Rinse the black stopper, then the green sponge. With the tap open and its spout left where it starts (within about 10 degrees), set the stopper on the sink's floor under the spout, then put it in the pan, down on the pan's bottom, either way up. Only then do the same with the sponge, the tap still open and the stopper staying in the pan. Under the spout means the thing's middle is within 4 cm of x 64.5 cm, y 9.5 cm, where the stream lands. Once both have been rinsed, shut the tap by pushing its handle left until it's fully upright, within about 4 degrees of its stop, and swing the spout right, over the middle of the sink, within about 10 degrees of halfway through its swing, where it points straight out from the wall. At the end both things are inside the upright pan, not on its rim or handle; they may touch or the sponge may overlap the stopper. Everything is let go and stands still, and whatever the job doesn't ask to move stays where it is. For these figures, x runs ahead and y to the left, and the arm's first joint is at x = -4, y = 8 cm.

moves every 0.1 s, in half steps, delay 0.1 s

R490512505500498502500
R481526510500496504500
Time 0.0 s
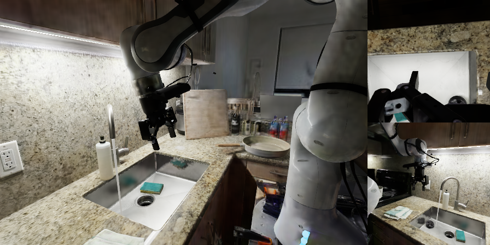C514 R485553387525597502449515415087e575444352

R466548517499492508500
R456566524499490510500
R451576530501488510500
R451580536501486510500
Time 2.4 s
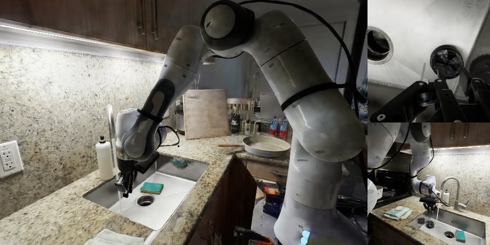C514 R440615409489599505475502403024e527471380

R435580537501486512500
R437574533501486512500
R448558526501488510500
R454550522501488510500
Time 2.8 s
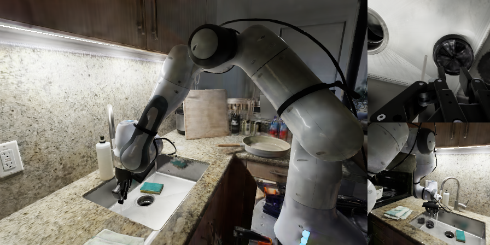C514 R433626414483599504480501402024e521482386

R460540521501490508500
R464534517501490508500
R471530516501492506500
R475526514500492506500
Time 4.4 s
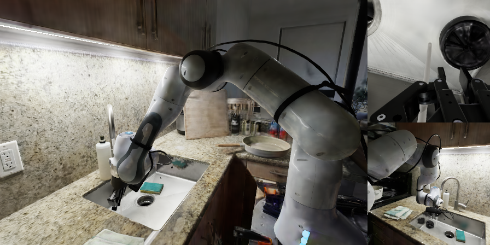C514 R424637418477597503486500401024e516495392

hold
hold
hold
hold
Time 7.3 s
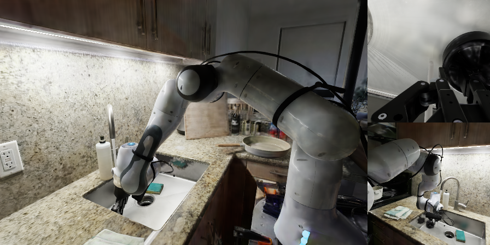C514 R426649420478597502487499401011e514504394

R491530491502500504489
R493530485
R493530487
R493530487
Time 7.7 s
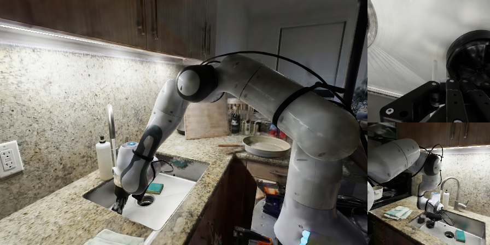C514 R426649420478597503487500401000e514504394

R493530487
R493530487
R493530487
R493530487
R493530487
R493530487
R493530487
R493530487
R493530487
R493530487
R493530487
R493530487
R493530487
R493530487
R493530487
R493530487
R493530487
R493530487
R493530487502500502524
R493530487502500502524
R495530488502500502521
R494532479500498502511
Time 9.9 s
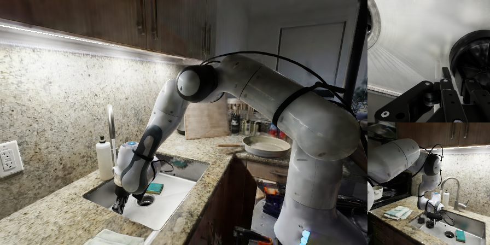C514 R426649421478597503487500401018e514505394

R492528477
R491514489
R500500500500500500500
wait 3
R500506500500500502500
R500512500500500504500
R500512500
R500512500
R500512500500500504476
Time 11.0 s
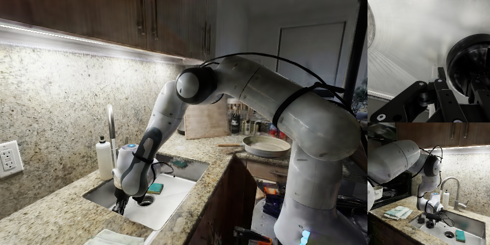C514 R426651420478598503488500401024e514506394

R500512500500500504476
R502510502500500504479
R502512504500502504489
R502510504500502504491
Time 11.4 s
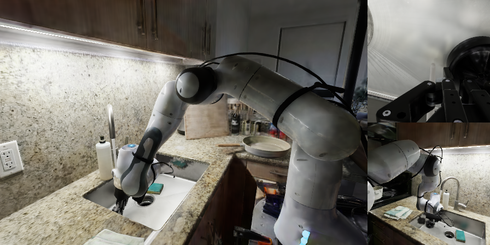C514 R426651419478597503488500401009e514506394

R502510504500502504491
R502510504500502504491
R502510504
R502510504
R502510504
R502510504
R502510504
R502510504
R502510504
R502510504
R502510504
R502510504
R502510504
R502510504
R502510504
R502510504
R502510504
R502510504
R502510504
R502496504
R502484504
R503464510
R505444516
R509442539
R515444563
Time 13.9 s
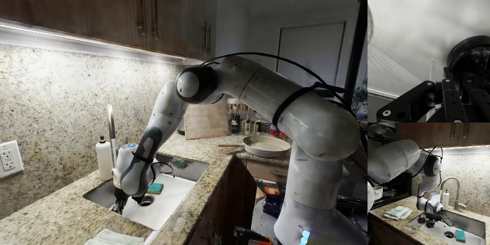C514 R424649420476597503488500401009e515505395

R523454584
R527462591
R522468568
R517484556
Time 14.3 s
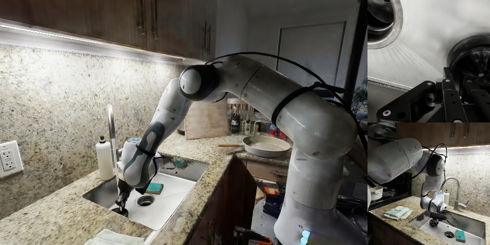C514 R426646430475597503487500401009e517505399

R512498543
R509502533
R506510525
R504512518
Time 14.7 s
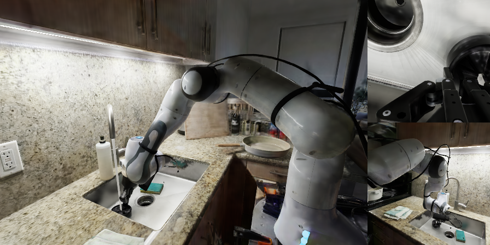C514 R428648435476597503487500401009e519506402

R503512514
R501506514
R501502514
R501500516
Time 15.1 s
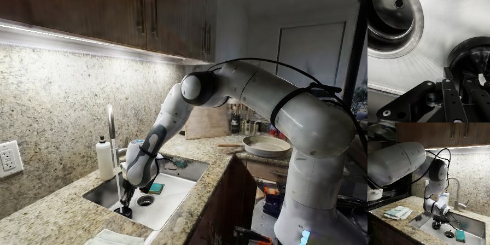C514 R428651435476597503487499401009e519509403

R501500514
R501500514
R501500514
R501500514
R501500514
R501500514502500500516
R501500514502500500516
R501500514502500500515
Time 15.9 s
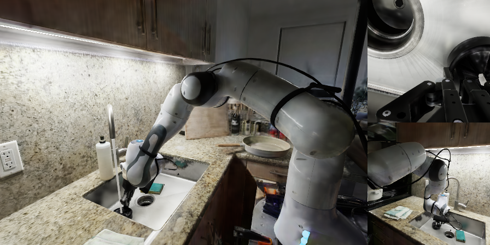C514 R428651436476597503487500401018e519509403

R503500510500500498506
R504500504
R504498504
R504498504
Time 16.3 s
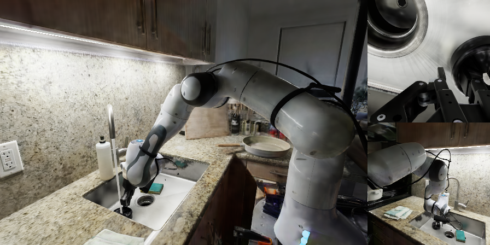C514 R428651437476597503487500401024e519510403

R504498504
R504498504
R504498504
R504498504
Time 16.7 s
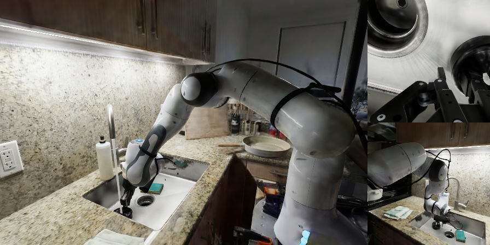C514 R428651437476597503487500401024e519510403

R504492504
R504486504
R504488504
R504488504
R502488500
R500488498
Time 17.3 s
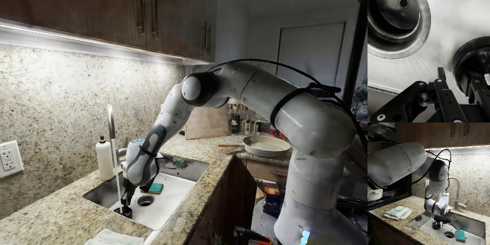C514 R428651438477597503487500401024e519510403

R498488498
R498488498
R498488498
R500488496
R502490496
R502492496
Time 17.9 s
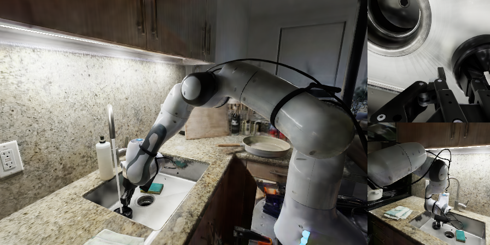C514 R428651438476597503487500401024e519510403

R504496496
R506498497
R506500497
R504500496
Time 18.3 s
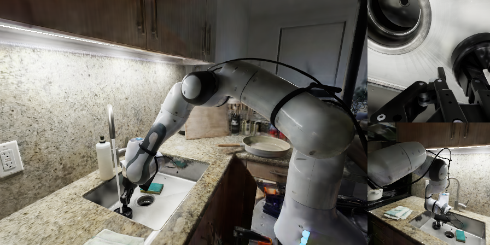C514 R428650438477597503487500401024e519509403

hold
hold
hold
hold
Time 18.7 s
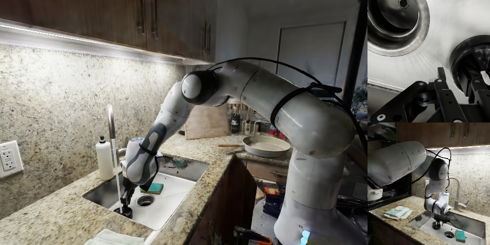C514 R428650437477597503487500401024e519508403

hold
R498506498
R498512496
R497516494
R495520492
R493518493
R490516495
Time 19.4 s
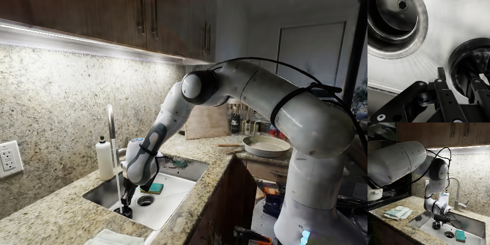C514 R429650436478597502488499401024e519508403

R490514497
R490514499
R490514501502500504475
R490510503502502504475
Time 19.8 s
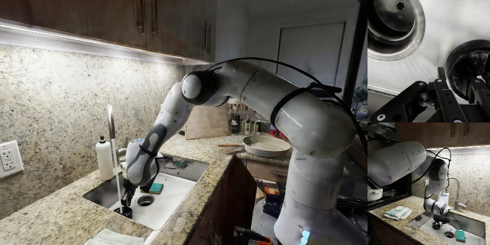C514 R429651435477597502488499401023e519509403

R491508507502502502479
R493510507502502502490
R495510508502500500491
R495508508502500500491
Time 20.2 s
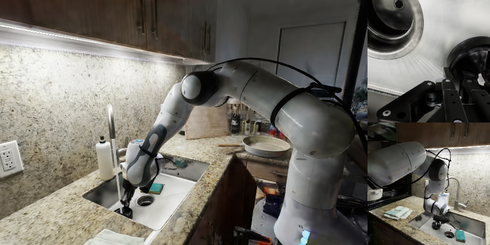C514 R429651435477597502488499401009e519509403

R495508508502500500492
R495508508
R496508506
R496508506
R496508506
R496492506
R496474506
R513442515502506500492
R530410523502512500492
R562378531500522500492
R590358532498528498492
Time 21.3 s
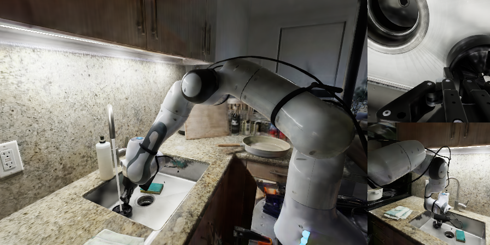C514 R429645439475597505483501401009e521504402

R583386519498522498492
R595384514498524496492
R603382513496526498492
R609374515496530498492
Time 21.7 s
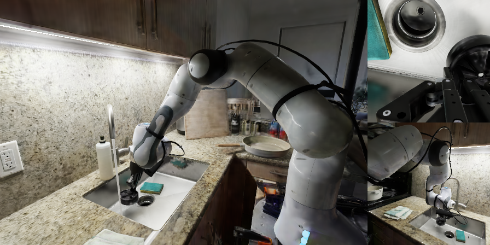C514 R438630445476597508471501404009e527489401

R615364520496530498492
R609374517496528498492
R603388511496526496492
R600406506496524496492
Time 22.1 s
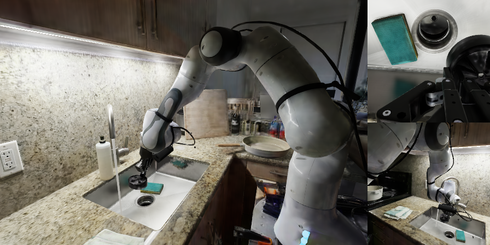C514 R449616451476596512459501409009e535477399

R596418506496522496492
R597428510494522496492
R599434516494522496492
R601442520494522496492
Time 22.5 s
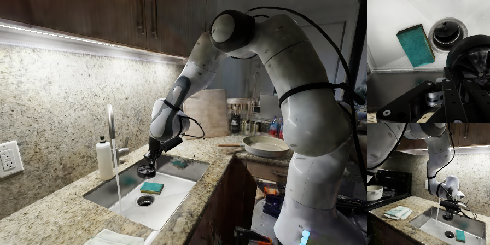C514 R461605457478596514447501415009e543468395

R600448524494522496492
R600456526496522496492
R598462526496522496492
R596468526496520498492
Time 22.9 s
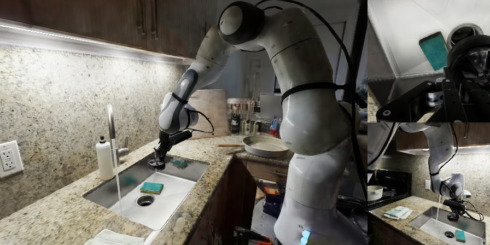C514 R473600465480596517438501421009e549463394

R594470526494520498492
R594470528494520498492
R594468530496518498492
R592468530496518498492
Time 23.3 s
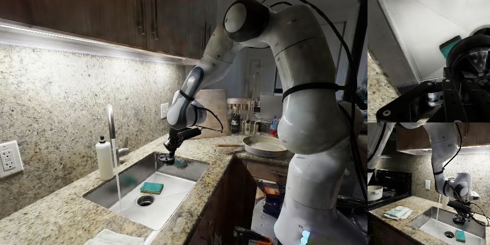C514 R484598472482597519430501428009e552462395

R590468530494518498492
R590470528494518498492
R590470530494516498492
R588470529496516498492
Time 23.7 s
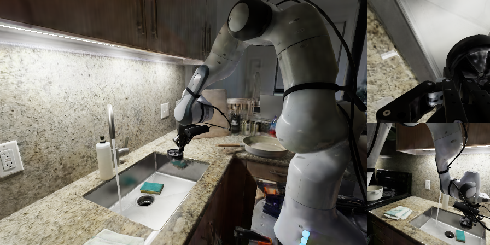C514 R496596480484597520423501437009e556460395

R588470529496516500492
R586470527494514500492
R586472527494514500492
R584470529494514500492
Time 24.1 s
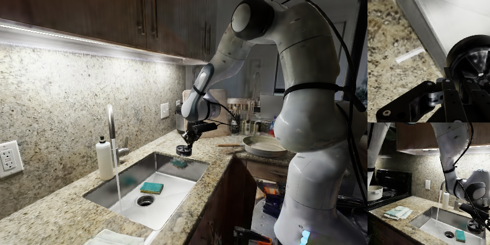C514 R509594488486596522416501445009e560459396

R582470533494514500492
R579470535494514500492
R577470537496514500492
R577472537496514500492
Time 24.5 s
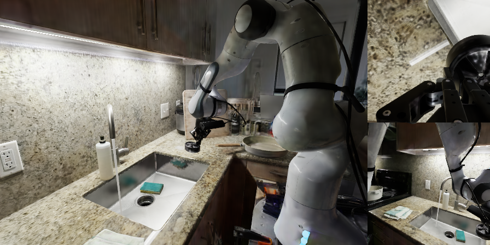C514 R523592497489597524410501456009e564459397

R575472536494514500492
R575474538494514500492
R575474540494516501492
R573478542494516501492
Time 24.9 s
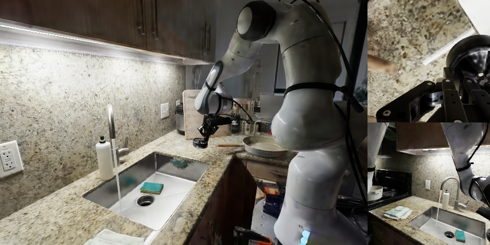C514 R534589503492597525407501463009e566459398

R573482542494516501492
R571484544494516501492
R571486544494516501492
R571488544494518503492
